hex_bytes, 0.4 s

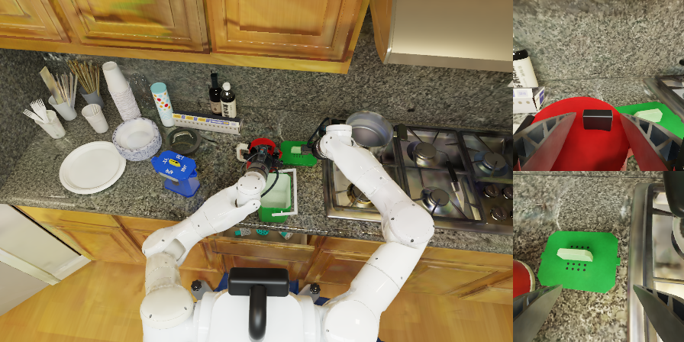R 244 994 753, -5 85 53, 100 5 2, 78. L 58 966 752, 23 34 91, 97 0 -25, 48. Camera 1113, 1 83 55, 100 -1 0

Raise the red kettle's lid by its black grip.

7B38087A67FB8217A1010800800800800800800609
